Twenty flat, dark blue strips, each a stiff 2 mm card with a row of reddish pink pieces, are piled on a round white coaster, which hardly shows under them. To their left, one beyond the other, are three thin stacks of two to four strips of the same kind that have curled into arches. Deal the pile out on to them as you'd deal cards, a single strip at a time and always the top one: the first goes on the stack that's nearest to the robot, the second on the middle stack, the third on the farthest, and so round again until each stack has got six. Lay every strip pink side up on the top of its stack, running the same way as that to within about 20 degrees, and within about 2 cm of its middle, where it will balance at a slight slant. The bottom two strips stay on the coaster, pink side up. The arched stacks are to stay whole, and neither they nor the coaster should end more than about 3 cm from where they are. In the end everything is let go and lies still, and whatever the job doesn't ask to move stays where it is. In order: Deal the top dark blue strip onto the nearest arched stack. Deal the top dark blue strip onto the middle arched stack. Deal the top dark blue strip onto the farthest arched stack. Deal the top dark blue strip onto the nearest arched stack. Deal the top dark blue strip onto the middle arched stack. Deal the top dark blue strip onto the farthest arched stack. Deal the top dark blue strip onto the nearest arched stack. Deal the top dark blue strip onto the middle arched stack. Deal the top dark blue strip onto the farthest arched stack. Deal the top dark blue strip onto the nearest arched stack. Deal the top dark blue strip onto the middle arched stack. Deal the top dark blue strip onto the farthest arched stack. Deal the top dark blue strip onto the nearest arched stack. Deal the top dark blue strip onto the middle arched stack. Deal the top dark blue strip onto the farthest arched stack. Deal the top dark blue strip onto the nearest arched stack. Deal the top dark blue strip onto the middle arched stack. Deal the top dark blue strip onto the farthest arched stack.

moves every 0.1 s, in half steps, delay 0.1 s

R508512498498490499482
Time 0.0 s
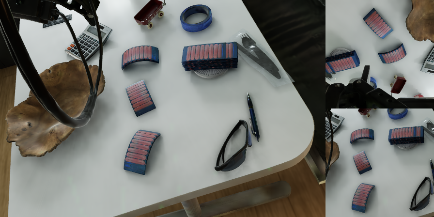C551 R433602387502597523408493538088e443500260

R517524497497480498482
R528538494493466496484
R535548494492458497495
R537554495492452497500
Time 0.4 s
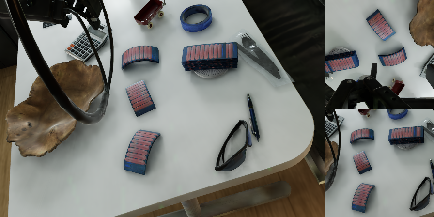C551 R435605386502598521405495529070e443500261

R537556495492450497500
R532556495491450499500
R529556495491448499500
R529554495491448499500
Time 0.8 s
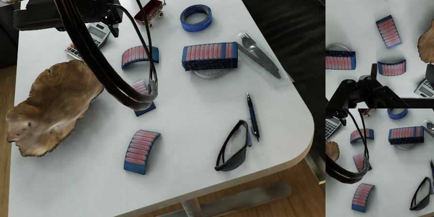C551 R442613385500599516400499506070e446499266

R531554496491448499500
R531554496492450497500
R531554496492450497500
R533554498492448497500
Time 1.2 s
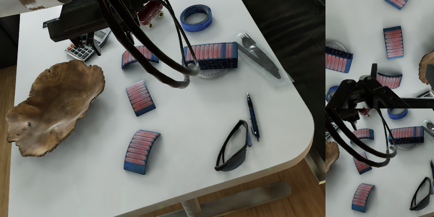C551 R447621384499599510402501480070e448500272

R533554498492448497500
R533550500492450497500
R529544503492456497500
R527536506495462497500
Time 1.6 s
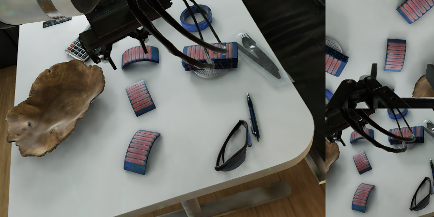C551 R452630382498600504410500457070e450500278

R519520510498474496500
R518514512499478497500
R518512512499480497500
R519512510499480497500
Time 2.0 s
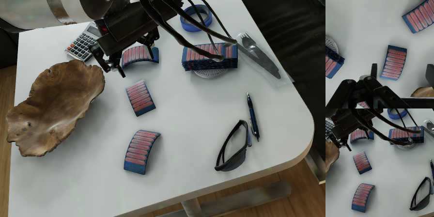C551 R454634381498600502416499446070e450501282

R519514510498480496500
R521514511498482496500
R521514511498482496500
R520510513499484497500
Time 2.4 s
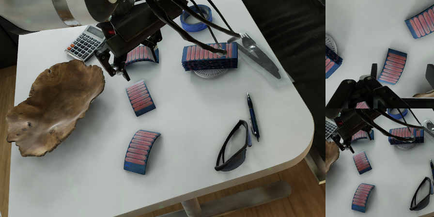C551 R455636380498600500421499439070e451502284

R517506514501488496500
R515502514502492497500
R513498513502494497500
R511496512
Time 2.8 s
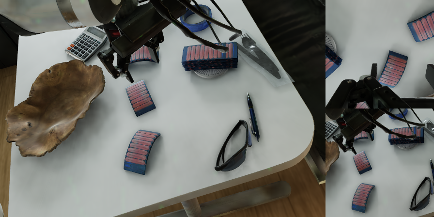C551 R456638380499600500423499436070e451502286

R511496512
R510498511
R506500506
R502500504
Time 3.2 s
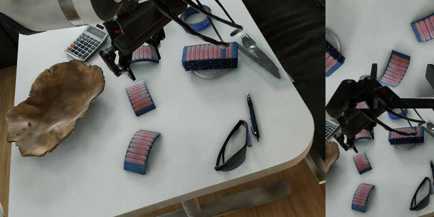C551 R457637382500600500424500435070e451502286

hold
hold
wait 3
R505506511500494500500
R511514524500488500500
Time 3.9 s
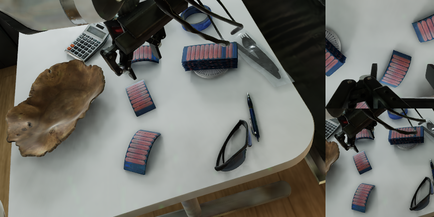C551 R457637382500600500425500434070e451502287

R523526549500478500500
R532538569497468501500
R529536565497472501500
R532542571497468501500
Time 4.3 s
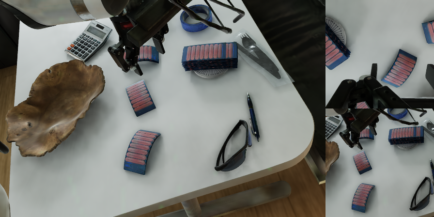C551 R460640388500600501433501426070e452504292

R534544575497466501500
R533538567500468500500
R535540571500468500500
R536542576499464502500
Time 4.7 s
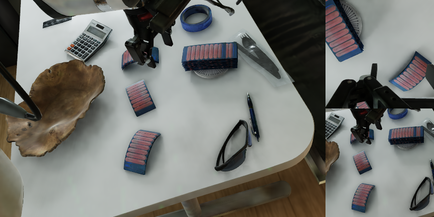C551 R464645397500600500446500416070e454509303

R530536567499468502500
R530544570499466502500
R528552571499464502500
R520546561498468503500
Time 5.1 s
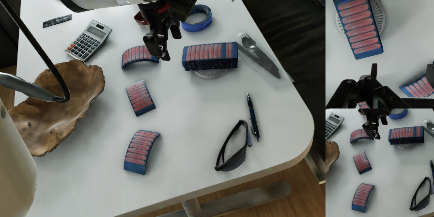C551 R470651407501600501462501407070e457515312

R517552554498470503500
R511552545498472503500
R508550539498474503500
R504544534499478504500
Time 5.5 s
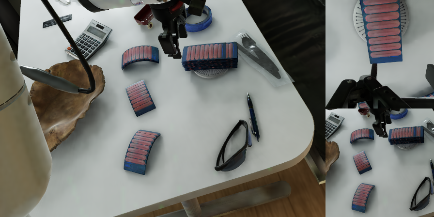C551 R474658414502600500477501403070e460521320

R501532527499486504500
R500526519499490504500
R497522515501494503500
R495520511
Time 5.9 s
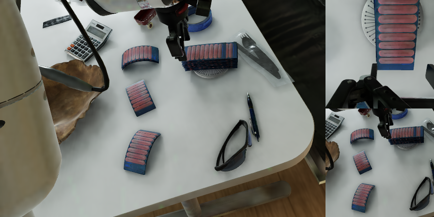C551 R475664417502600499485499401070e461526325

R495520508
R493520507501498506500
R493520507
R493518507
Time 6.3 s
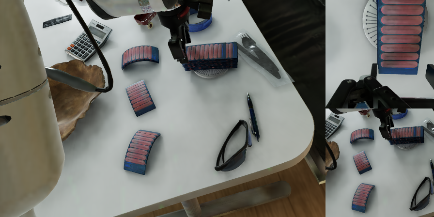C551 R475667417502600499487499401070e462528326

R493510507
R493506507
R494500506
R494498506
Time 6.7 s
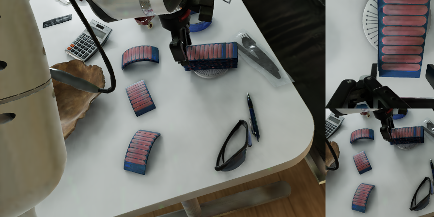C551 R475669417502600499488499401070e462529327

R494498506
R492500504
R493500503
hold
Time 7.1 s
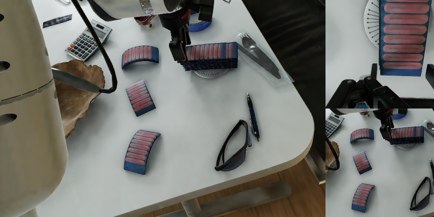C551 R474668418500600499487499401070e463529327

hold
hold
hold
hold
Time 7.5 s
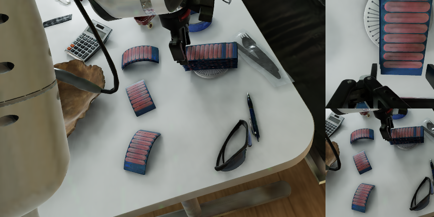C551 R474668418500600500487500401070e464529327

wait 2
R500500500501498498475
R500500500500498500475
R501500498500498500478
R501500498500500500489
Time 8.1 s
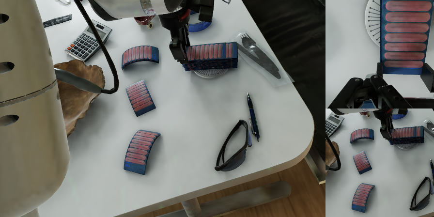C551 R474668418500600500488500401057e464529327

R501500498500500500489
R501500498500500500489
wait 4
R501494498
R501486498
R501476498
R501464498
R499462497
R499462494
R497470491
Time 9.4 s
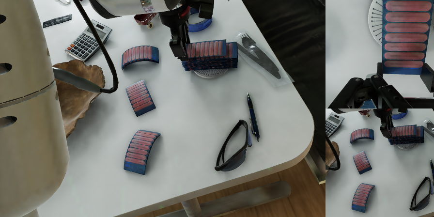C551 R475666419500600501488501401056e464528326

R496476488
R495482485
R495484485
R495484485
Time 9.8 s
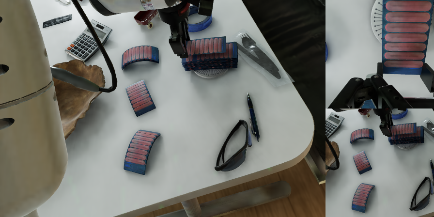C551 R475665420500600502488502401056e464528326

R495484485
R496486488
R497488491
R498494492
